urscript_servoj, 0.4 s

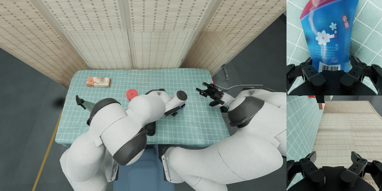R joints -37 33 -14 -116 82 77 75, 510 -456 197, 57 82 0, 0 0 100, 85. L joints -43 37 -10 -111 10 146 -41, 370 -244 13, -1 0 -100, -89 -45 1, 85. Camera 150 -21 876, 38 1 -92, 1 -100 -1
servoj([-0.6511, 0.5809, -0.2396, -2.0302, 1.4269, 1.3378, 1.3019]) # right
rq_move(0) # right
servoj([-0.7551, 0.6397, -0.1728, -1.9315, 0.1706, 2.5465, -0.7220]) # left
rq_move(1) # left

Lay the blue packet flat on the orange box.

servoj([-0.7614, 0.6394, -0.1661, -1.9316, 0.1724, 2.5509, -0.7377]) # left
rq_move(136) # left
